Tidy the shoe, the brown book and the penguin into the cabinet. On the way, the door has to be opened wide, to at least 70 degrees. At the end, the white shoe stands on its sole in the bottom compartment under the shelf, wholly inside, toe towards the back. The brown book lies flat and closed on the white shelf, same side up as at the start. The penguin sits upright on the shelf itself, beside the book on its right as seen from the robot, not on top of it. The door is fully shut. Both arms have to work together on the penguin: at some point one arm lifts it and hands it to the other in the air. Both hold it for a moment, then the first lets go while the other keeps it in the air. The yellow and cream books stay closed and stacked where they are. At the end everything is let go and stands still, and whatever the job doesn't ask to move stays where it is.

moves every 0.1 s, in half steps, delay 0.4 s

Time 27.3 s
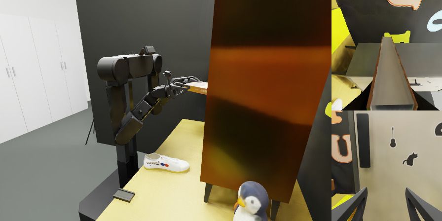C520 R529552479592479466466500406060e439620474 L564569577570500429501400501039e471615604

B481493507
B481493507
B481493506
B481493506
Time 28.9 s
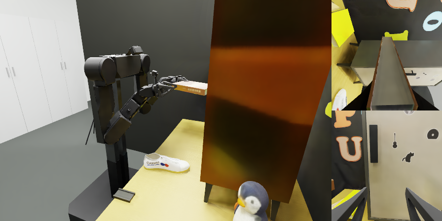C520 R513552486593479471470500405060e424620476 L543569585573500432501400501039e449615608

B485494505
B490496503
B495497501
hold
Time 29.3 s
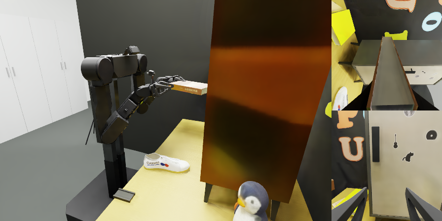C520 R508552488594479472472500404060e419620477 L537569588574500433501400501039e443615609

hold
hold
R530492500
R559486499
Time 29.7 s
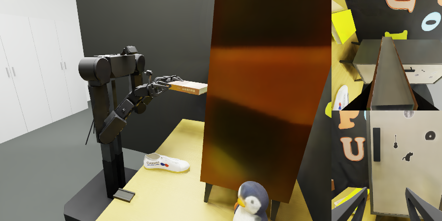C520 R505552489594479473472500404060e417620477 L534569589575500434501400501039e439615609

R579478500
R554486501e569486489
R552492502e564482482
R565486508500500500500
R579486507
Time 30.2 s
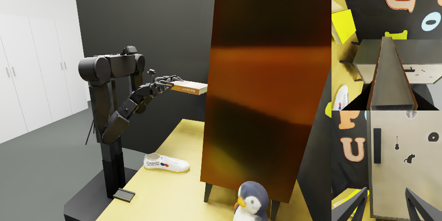C520 R511551489594478474473499404060e423619475 L533569589575500434501400501039e439615609

R553492506e558478485
R552488502e558474478
R565486508
R574488504
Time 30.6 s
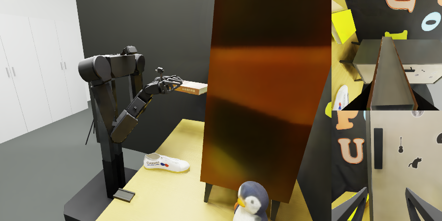C520 R521548488594478472472499404060e434617473 L533569589575500434501400501039e439615609

R552492502
R542490497e544472481
R539486496e545468472
R540484498
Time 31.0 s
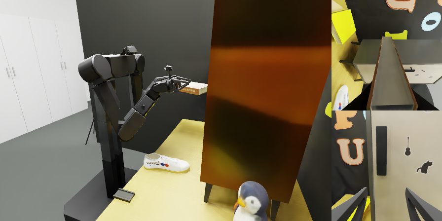C520 R532546489594478472472500404060e446612471 L533569589575500434501400501039e439615609

R532496494
R525500493
R521494494e525476476
R519492493e526474471
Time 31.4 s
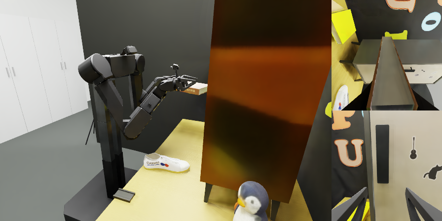C520 R542544488594478472472501404060e454607468 L533569589575500434501400501039e439615609

R518492497
R518498502
R519498499
R513494500e516484485
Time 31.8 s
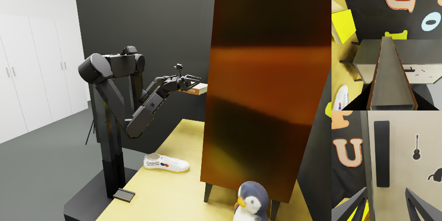C520 R546544487593479471471502404060e458605466 L533569589575500434501400501039e439615609

R506494500e513486489
R503496503
hold
hold
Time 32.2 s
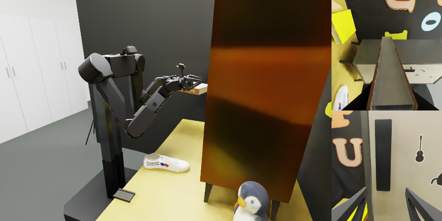C520 R549543486594479472471501404060e460602463 L533569589575500434501400501039e439615609

hold
hold
hold
hold
hold
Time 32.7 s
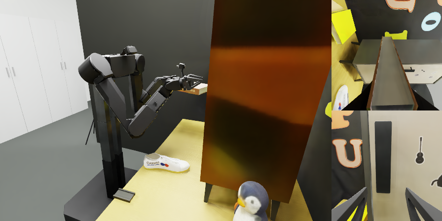C520 R549543486594478472471501404060e461601462 L533569589575500434501400501039e439615609

hold
R526494495
R549492488
R563488481
R565488480
R541492489e527474498
R515494501e516486503
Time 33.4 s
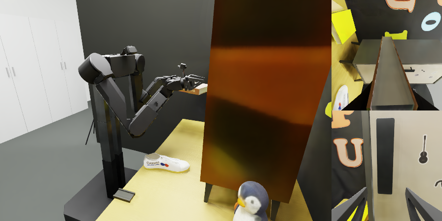C520 R551543487594479473472501404060e462600461 L533569589575500434501400501039e439615609

R501496508502500499460
R498498511500500500460
R497496510502500499460
R497496499502500499471
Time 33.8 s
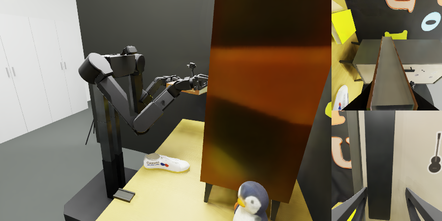C520 R562542482593479471470499404060e468595459 L533569589575500434501400501039e439615609

R498496501502500499471
R497498499502500499471
R480498503502496499490
R460498508502492499490
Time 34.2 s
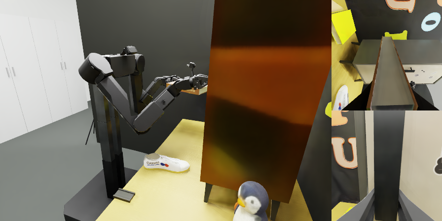C520 R562542484594479473472499404030e469594459 L533569589575500434501400501039e439615609

R437496513502484499490
R420498515499480498490
R426494508499484496490
R425496504499486496490
R420498504499482496490
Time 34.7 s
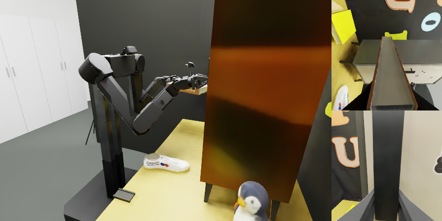C520 R559542485595481475475500403030e467596458 L533569589575500434501400501039e439615609

R411496501499480496490
R411496496499482498490
R412498494499482498490
R414498491499482496490
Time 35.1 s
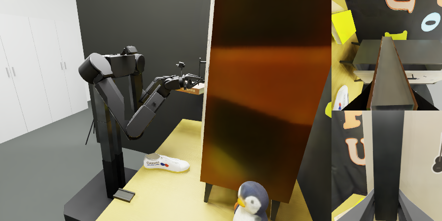C520 R547542487597481487486500401030e459599452 L533569589575500434501400501039e439615609

R412498486499482496490
R414498481499482498490
R415498478499482498490
R418498473499484498490
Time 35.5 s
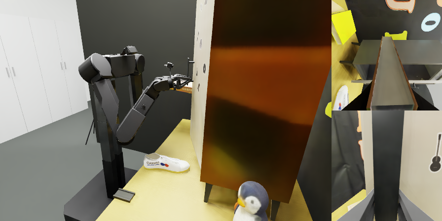C520 R534542487598481498498500400030e450601445 L533569589575500434501400501039e438615609

R418500468498484501490
R419500466498484501490
R422500461497486499490e378456436
R425500457497486499490e369444440
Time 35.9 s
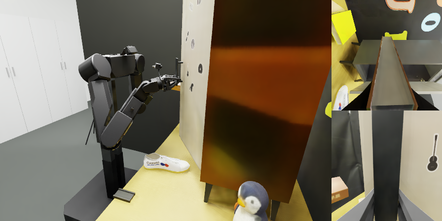C520 R517542484597479513513500401030e434600432 L533569589575500434501400501039e438615609

R428500456498486501490
R433502452494486502490
R436502449494488502490
R438502448494488502490e367372464
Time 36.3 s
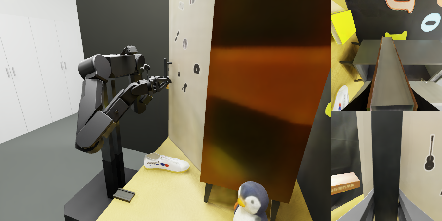C520 R503542478594478526527501404030e413592418 L533569589575500434501400501039e438615609

R444502446494486502490e381364478
R447504443494486502490
R451504443493486505490
R456504444495486504490
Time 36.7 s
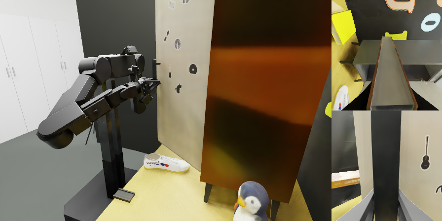C520 R490542468590478537539502408030e387572408 L533569589575500434501400501039e438615609

R457504441499484503490
R458502439501484502490
R460502438502486499490
R462502437502486499490e480504516
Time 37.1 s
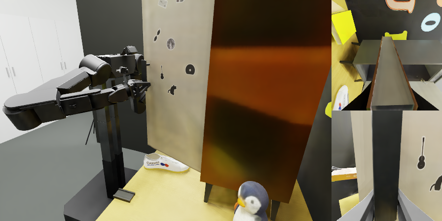C520 R479542457585479548549500413030e367550407 L533569589575500434501400501039e438615609

R471502451503488501490
R477502460504490501490
R477504461504488499490
R484504478503490501538
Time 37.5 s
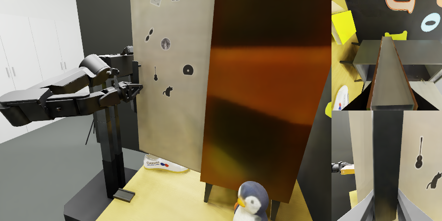C520 R472542445579481558559499419029e359548411 L533569590575500434501400501039e438615609

R494502494501496502538
R498502505501498502533
R498504505503498501512
R498504505
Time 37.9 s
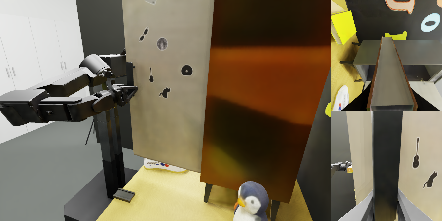C520 R468542437575479563564499423029e359547411 L533569590576500435501400501039e438615609

R498504505
R500504504
R479510484501502504500
R458514462
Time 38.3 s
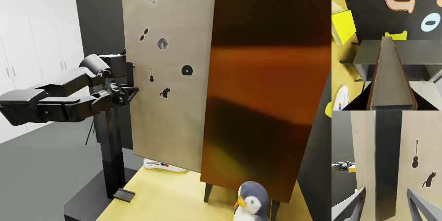C520 R467541435574479564565499424065e358547411 L533569589575500434501400501039e438615609

R469508456502508499500
R484512438498526507500
R480512433494534513500
R470512426496538512500
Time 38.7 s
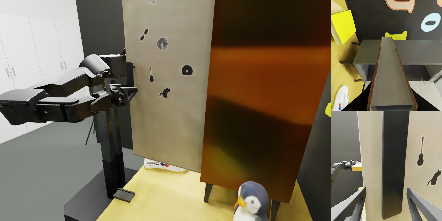C520 R464542436572480566568500426065e357547412 L533569589575500434501400501039e438615609

R473512427497538514500
R475512426495538515500
R474512429494538513500
R482504456496524508500
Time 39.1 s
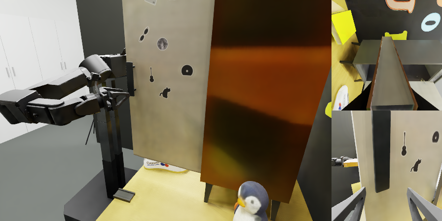C520 R460545427581486557558501418065e350548417 L533569589575500434501400501039e439615609

R484504461496520508500
R485506459496522508500e486510520
R480506458496522508500e484514525
R486502473499514503500
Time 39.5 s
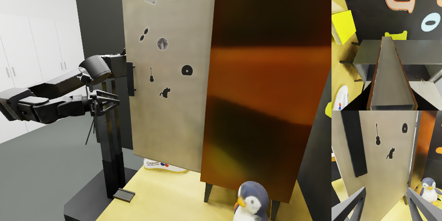C520 R455548413594497535535503406065e343548425 L533569589575500434501400501039e439615609

R491496476498512501500
R492498473497514503500
R488500474497514503500
R489502481499510503500
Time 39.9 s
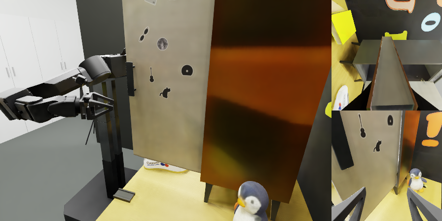C520 R452551406598505521521502402065e339549430 L533569589575500434501400501039e439615609

R489504483499510503500
R491504482499510503500
R491504482497510503500
R493502486497508503500
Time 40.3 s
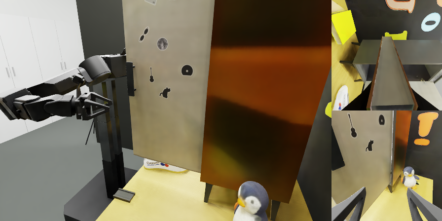C520 R451550401599507513513502401065e338550431 L533569589575500434501400501039e439615609

R493500492
R494500496
R495500498
R497500497
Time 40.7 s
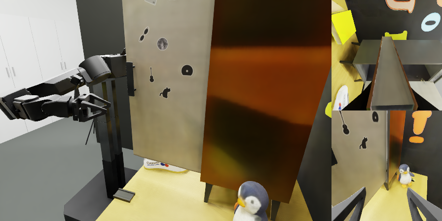C520 R450551398599509508508501400065e338550432 L533569589575500434501400501039e439615609

R497500497
R495500498
R497500497
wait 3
B499495502
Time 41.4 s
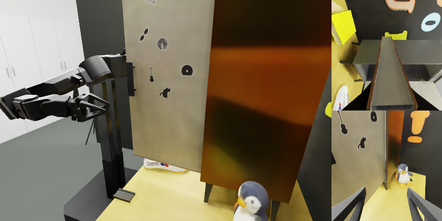C520 R450551398599510507507500400065e337550432 L533569589575500434501400501039e438615609

B498490504
B498485506
B498481507
B498480507
B498479507
B497480507
B497480507
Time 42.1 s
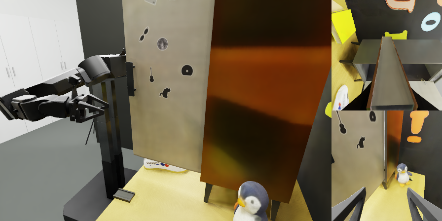C520 R449551396599510507507500400065e337550431 L532569588575500434501400501039e438615608

B497480507
B497480508
B498480507
B498479508
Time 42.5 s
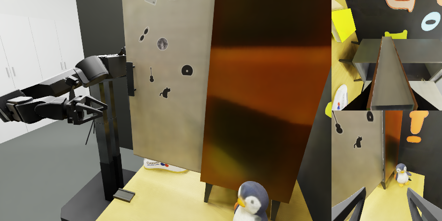C520 R449551392599510508508500400065e336550426 L530569585576500435501400501039e435615604

B498479508
B498479508
B497480507
B497480507
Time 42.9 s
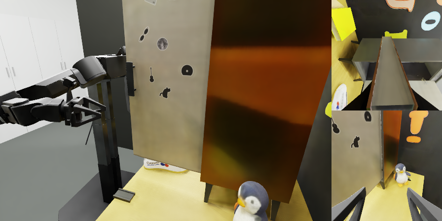C520 R449551389599510509509500400065e336550420 L527569583577500436501400501039e432615600

B497480507
B497480507
B498480507
B498480508
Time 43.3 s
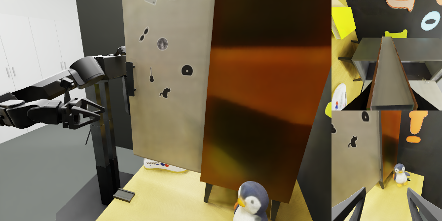C520 R449551385599510511511500401065e335550415 L524569580578500438501400501039e429615596

B498480508
B498480508
B497480507
B497480507
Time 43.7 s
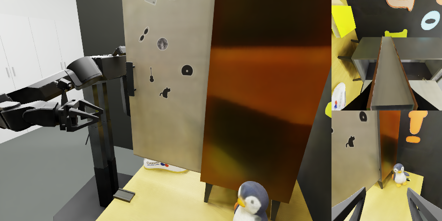C520 R449551381599510512512500401065e335550409 L521569577579500439501400501039e426615592

B497480507
B497480507
B498480507
B498479508
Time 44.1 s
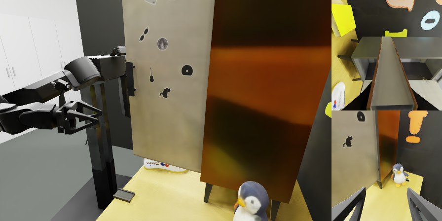C520 R450551377599510514514500401065e335550404 L519569575580500440501400501039e423615588

B498479508
B498479508
B498480507
B498480507
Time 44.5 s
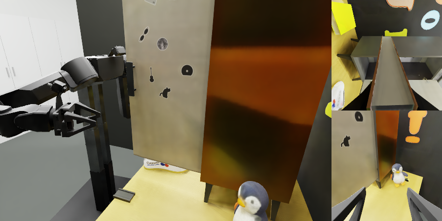C520 R450551374598510515515500401065e335550399 L516569572581500441501400501039e420615584

B498480507
B498480507
B498480508
B498480507
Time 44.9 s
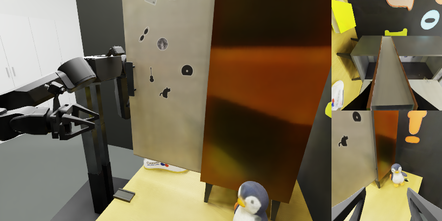C520 R450551370598510516516500401065e335550394 L514569570582500442501400501039e418615580

B498480508
B498480507
B498480507
B498479508
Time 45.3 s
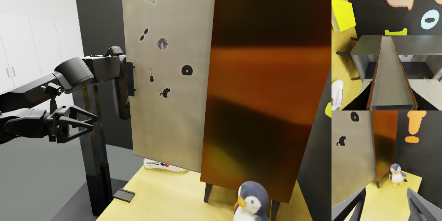C520 R450551367598510518518500402065e335550389 L511569567582500443501400501039e415615576

B498479508
B499479507
B499480507
B499480507
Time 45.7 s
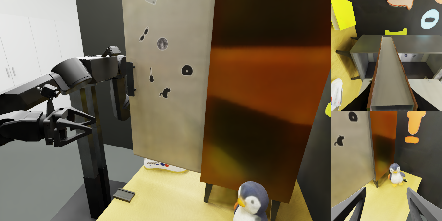C520 R451551363598510519519500402065e335550383 L508569564583500445501400501039e412615571

B499480507
B499480507
B499480508
B499479508
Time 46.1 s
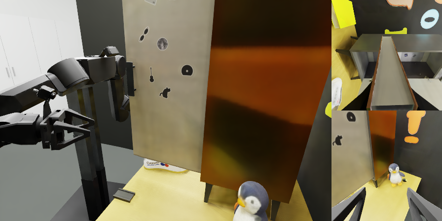C520 R451551359597510521521500402065e335550377 L506569561584500446501400501039e409615567

B499479508
B499479508
B499479507
B499480507
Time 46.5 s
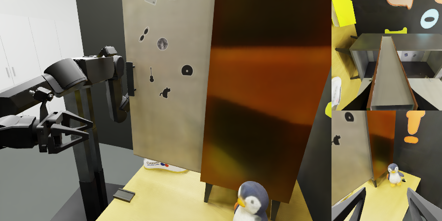C520 R451551355597510522522500403065e335550372 L503569558585500447501400501039e407615563

B499480507
B499480507
B499480507
B499480507
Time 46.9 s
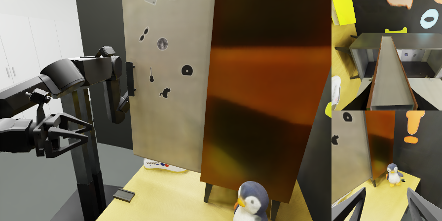C520 R452551352597510524524500403065e335550367 L501569556586500448501400501039e404615559

B499480507
B499485506
B500489503
B500494502
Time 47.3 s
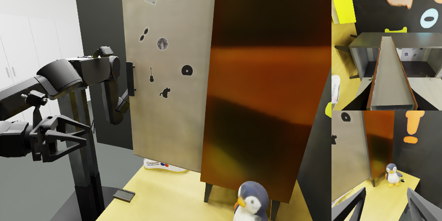C520 R453551348596510525525500403065e336550361 L499569552586500450501400501039e402615554

hold
hold
hold
hold
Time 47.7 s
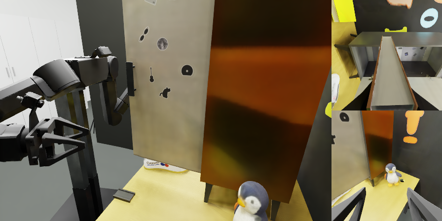C520 R453551345596510526526500403065e336550357 L497569550587500451501400501039e400615550

L518498475500508500490
L537498452500516500490
L549496436500520498490
L550500440498518500490
L550504444498516502490
L550502444500516502490
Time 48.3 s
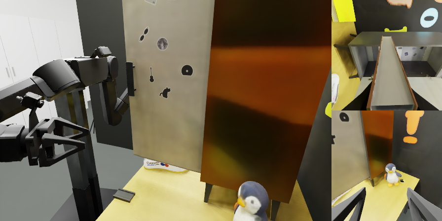C520 R453551345596510526526500404065e336550357 L498569547586500449500400501039e402615550

L550502440500512502490
L547502438500508502490
L541504439498508500490
L537504434496502501490
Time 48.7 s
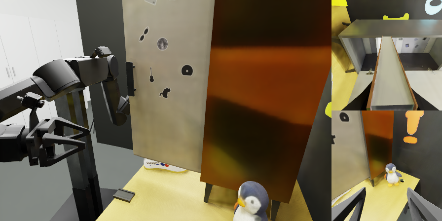C520 R453551345596510526526500404065e336550357 L506568536579499439499400501039e411615552

L536506430
L530504431496498501490
L532498428498496500490
L536500430498494500490
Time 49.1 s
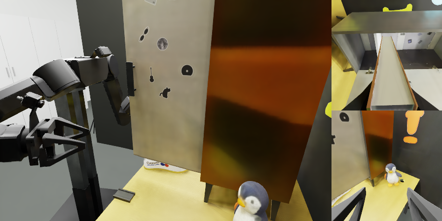C520 R453551345596510526526500404065e336550357 L516568524576500435499400499039e421615551

L532496430496496499490
L538496432496496499490e535504436
L547500434498492500490
L544496443496494499490
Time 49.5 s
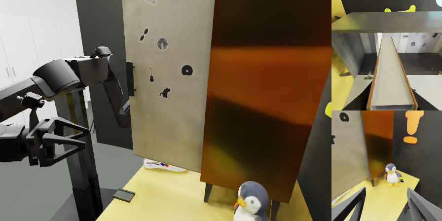C520 R453551345596510526526500404065e336550357 L522569512579501439501400499039e427617542

L544494443498494498490
L552498446498490500490
L549498450496492501490
L548494446498494498490
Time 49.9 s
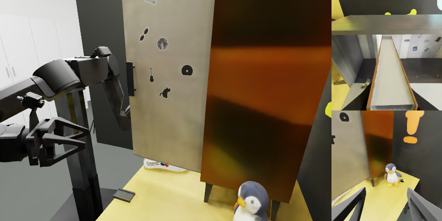C520 R453551345596510526526500404065e336550357 L531570502583501444500400500039e434617532

L555496447498490498490e538486468
L547496452498494500490e535486478
L543496447498500498490
L547494452497494496490
